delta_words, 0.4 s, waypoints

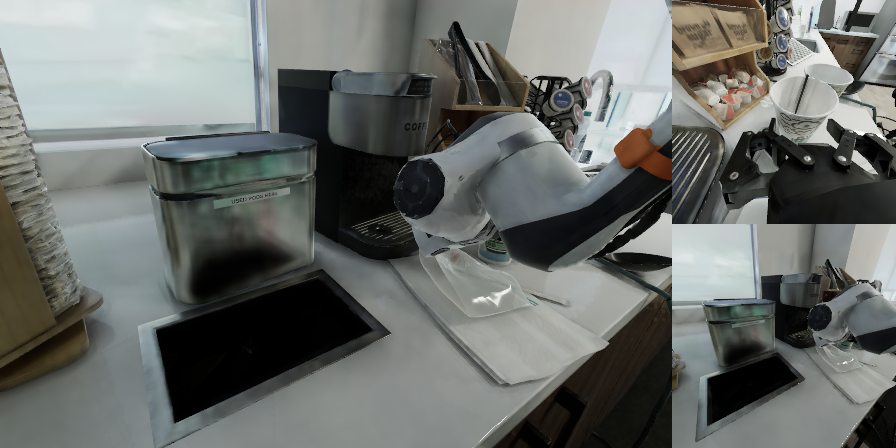R 326 261 555, 67 44 60, 68 -4 -73, 88. Camera 320, 2 42 91, 100 -5 0

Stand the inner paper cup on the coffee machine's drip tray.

R right 6 down 8 away 15 tipaway 1 ccw 2 tipleft 1
